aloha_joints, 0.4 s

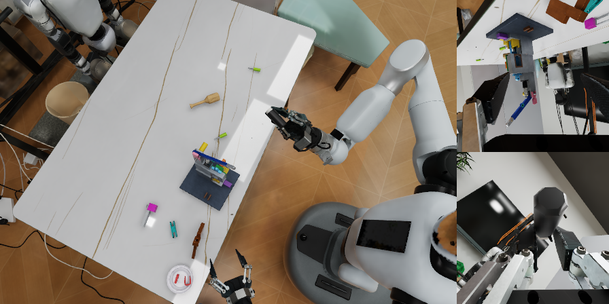R joints -150 -26 83 129 18 -17 86, 492 -175 363, 78 14 61, -40 -64 66, 23. L joints -28 12 70 -125 112 -11 -22, 453 235 160, 68 -61 -40, 71 69 15, 85. Camera 450 205 1100, 13 -28 -95, -91 -41 0
[-0.488, 0.210, 1.218, -2.189, 1.959, -0.185, -0.377, 0.83, -2.616, -0.446, 1.446, 2.244, 0.309, -0.298, 1.501, 0.23]

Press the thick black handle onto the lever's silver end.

[-0.488, 0.210, 1.218, -2.189, 1.959, -0.185, -0.377, 0.83, -2.641, -0.626, 1.675, 2.405, 0.748, -0.262, 1.323, 0.00]
